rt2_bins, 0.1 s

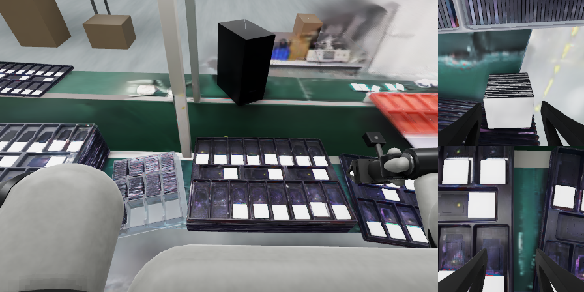R 469 -382 115, 53 0 -85, 0 -100 0, 47. L 371 477 -3, -1 7 -100, -98 -21 0, 57. Base. Camera 62 56 656, 69 -1 -73, 1 -100 2

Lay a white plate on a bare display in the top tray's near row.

0 128 128 128 128 128 128 119 128 128 126 128 128 128 91 128 128 128
